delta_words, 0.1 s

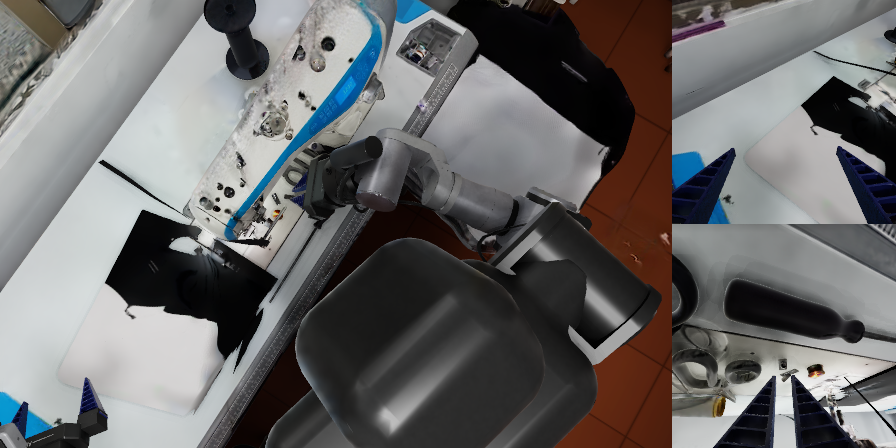R -80 1086 226, -50 86 2, -13 -6 -99, 18. L -444 912 -133, -26 58 77, 93 -5 36, 103. Camera 1114, 0 99 15, 100 0 0

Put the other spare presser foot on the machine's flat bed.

R right 4 up 9 tipaway 0 open 1
